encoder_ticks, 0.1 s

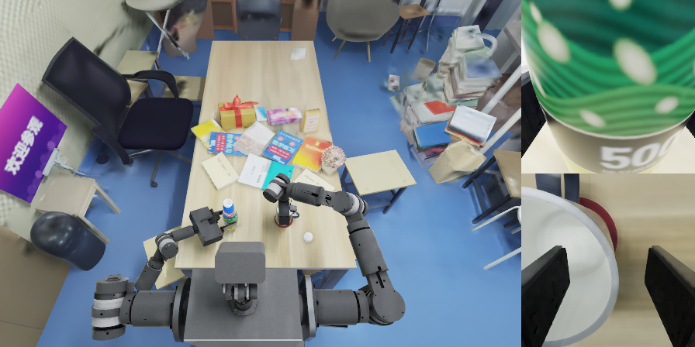R joints 5 101 137 53 121 -65 -34, 437 -156 94, -2 -9 -100, -100 4 1, 45. L joints 64 68 115 105 114 53 30, 423 92 117, 48 -82 -31, -86 -50 0, 67. Camera -157 -41 1295, 57 -1 -82, -1 -100 0
2105,3193,3612,2653,3422,1313,1661,45,2773,2827,3354,3241,3343,2652,2393,67

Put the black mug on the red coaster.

2105,3193,3612,2653,3422,1313,1661,55,2746,2894,3394,3199,3395,2650,2382,26
